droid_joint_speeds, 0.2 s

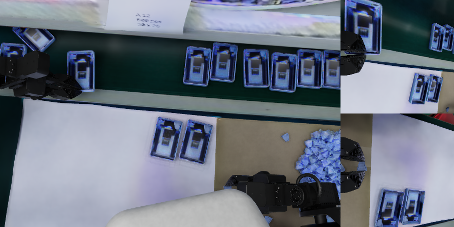R joints 37 -44 8 -156 35 40 80, 155 -134 72, -3 49 -87, 100 5 -1, 17. L joints -1 64 -9 -109 11 22 -70, 382 276 81, 6 -59 -81, -99 -11 1, 2. Camera 185 18 953, 17 1 -98, 7 -100 0

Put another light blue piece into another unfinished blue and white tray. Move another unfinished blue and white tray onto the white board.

[-0.75, 0.09, 0.68, -0.02, 0.36, 0.59, 0.32, 0.87, 0.33, 0.12, 0.25, -0.41, 0.10, 0.12, 0.10, 1.00]
